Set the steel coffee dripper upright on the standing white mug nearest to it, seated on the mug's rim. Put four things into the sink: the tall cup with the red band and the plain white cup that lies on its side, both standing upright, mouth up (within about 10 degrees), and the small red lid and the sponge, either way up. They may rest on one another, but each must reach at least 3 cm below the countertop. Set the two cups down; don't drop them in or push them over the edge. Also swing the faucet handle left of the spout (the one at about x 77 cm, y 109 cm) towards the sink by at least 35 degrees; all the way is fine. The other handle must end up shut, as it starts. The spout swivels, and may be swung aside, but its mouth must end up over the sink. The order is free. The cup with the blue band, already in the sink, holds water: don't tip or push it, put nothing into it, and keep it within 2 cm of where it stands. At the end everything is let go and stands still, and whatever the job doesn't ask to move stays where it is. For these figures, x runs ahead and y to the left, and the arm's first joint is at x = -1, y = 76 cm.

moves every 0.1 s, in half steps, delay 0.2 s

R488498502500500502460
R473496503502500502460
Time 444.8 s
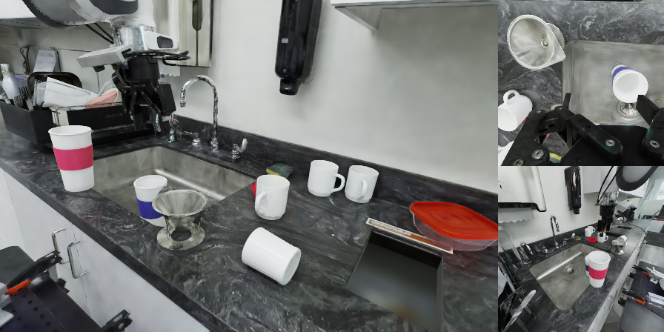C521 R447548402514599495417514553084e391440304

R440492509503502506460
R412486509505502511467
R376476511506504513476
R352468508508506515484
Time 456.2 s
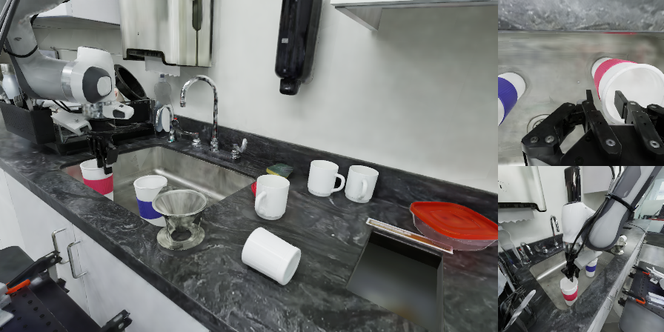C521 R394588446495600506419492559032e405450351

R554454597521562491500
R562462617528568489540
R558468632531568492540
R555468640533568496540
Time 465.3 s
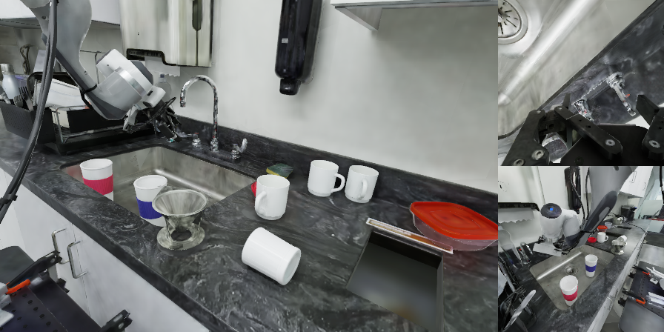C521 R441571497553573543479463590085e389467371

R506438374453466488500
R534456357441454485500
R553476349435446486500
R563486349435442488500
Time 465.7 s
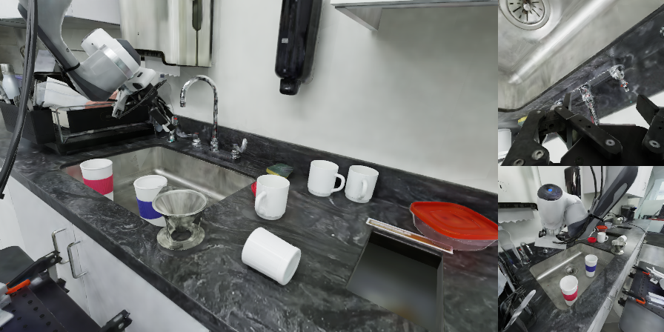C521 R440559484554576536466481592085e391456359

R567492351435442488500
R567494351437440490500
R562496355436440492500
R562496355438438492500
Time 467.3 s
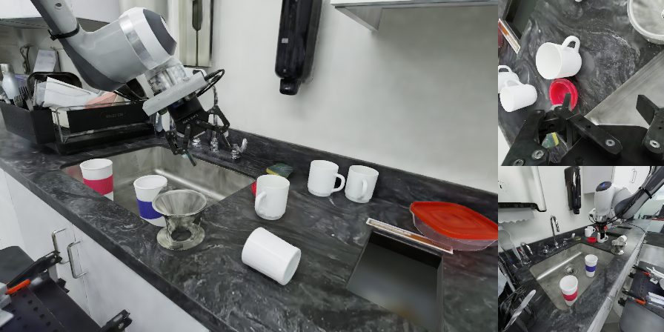C521 R485561401552585490415550483085e411440317

R551496351448442514500
R551500351448444516500
R552506355452446516500
R554514360454450516500
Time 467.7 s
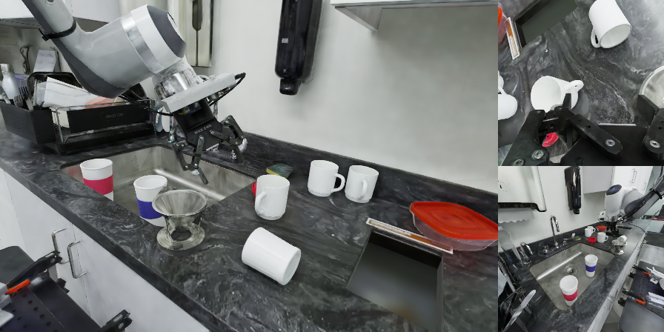C521 R494562378553583480423536447085e412440307

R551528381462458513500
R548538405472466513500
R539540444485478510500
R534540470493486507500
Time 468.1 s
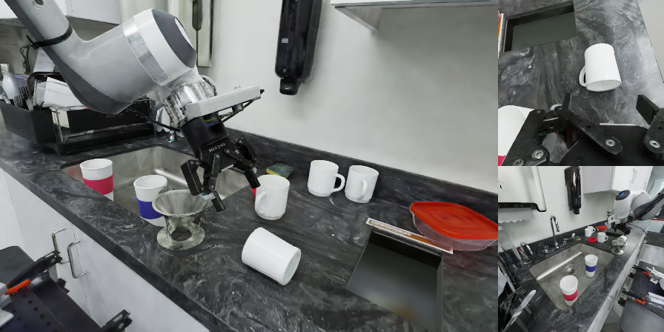C521 R504566355553580471437515424085e412441302

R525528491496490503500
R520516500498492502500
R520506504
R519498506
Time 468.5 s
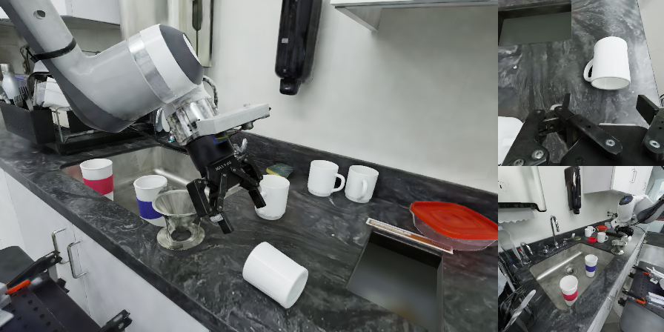C521 R506571351552580471440510421085e413441304

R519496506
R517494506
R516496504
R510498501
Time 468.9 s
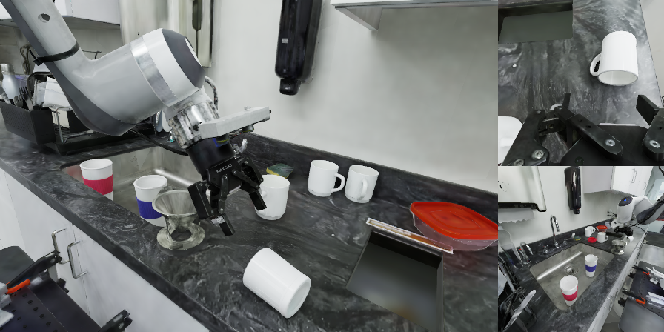C521 R507571351553580471441511420085e414441306

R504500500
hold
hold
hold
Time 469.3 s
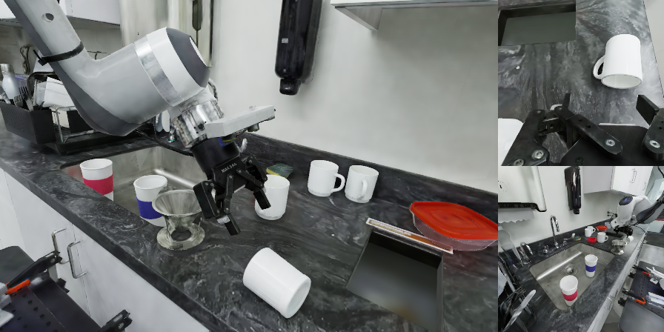C521 R508571351553580472441511420085e414441307

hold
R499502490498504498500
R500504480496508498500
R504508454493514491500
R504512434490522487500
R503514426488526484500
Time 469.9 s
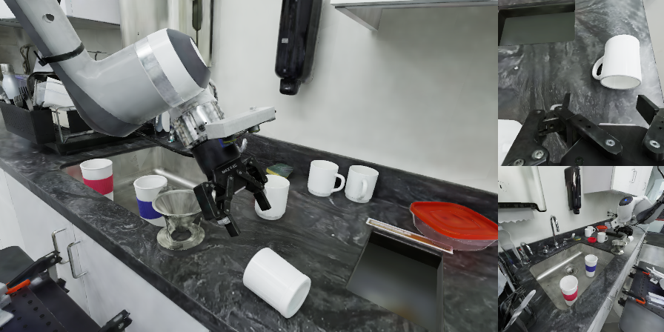C521 R509571350553580471441510420085e414441308

R501516428488526484500
R511528441492520487500
R522540450493512489500
R534552454497508492500
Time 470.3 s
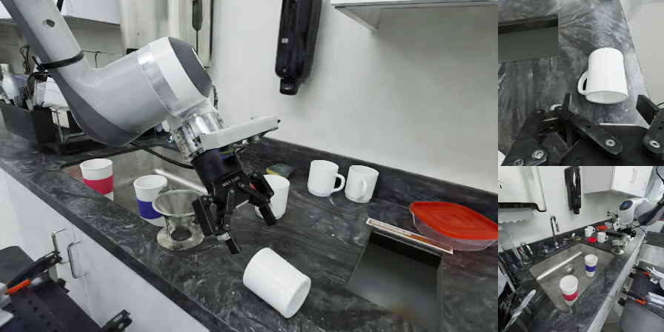C521 R510574339554575461434509426085e415441312

R544562457499506494500
R545554465500506496500
R542544473499506496500
R530526486499504494500
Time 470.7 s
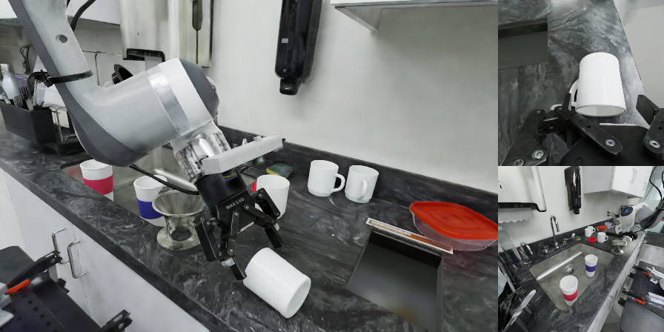C521 R514582333554574459432509427085e419442321

R521514493501504494500
R512504498503504494500
R508498499503504494500
R506496499503504494460
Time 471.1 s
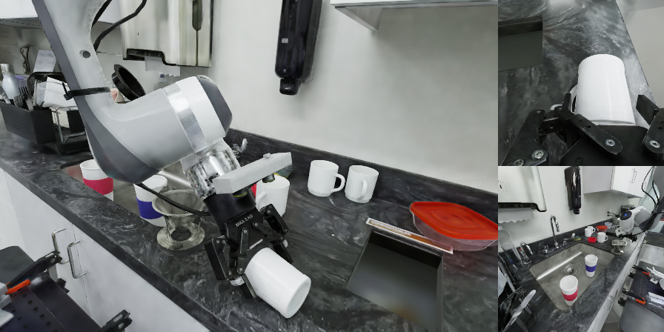C521 R517585331554573458432508427085e422445329

R506496499504504497460
R504496499502504496460
R504498499502502498460
R502498500500500498460
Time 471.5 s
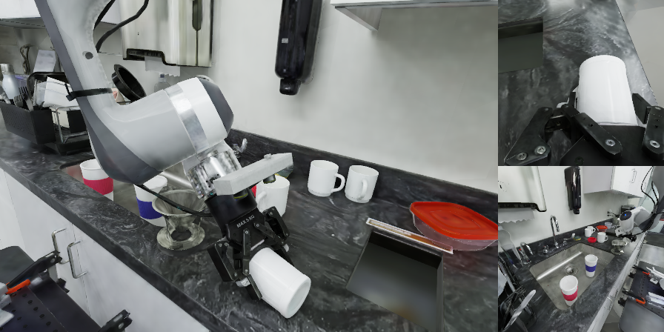C521 R518585331554573458431510428069e422445330

R502498500500500500460
R500498502500500500460
hold
hold
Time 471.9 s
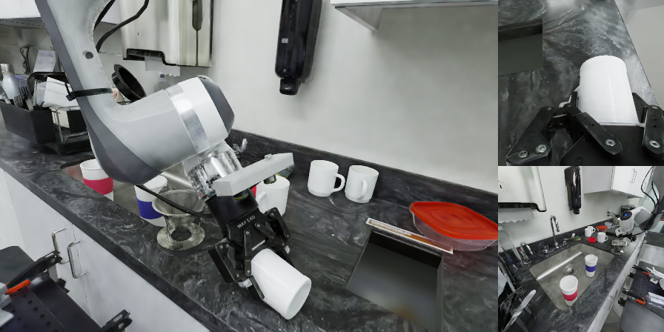C521 R518585331554573458431510428069e422445329

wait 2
R500482502
R500466502
R500452502
R496444498
R492454497
R487468494
R483482492
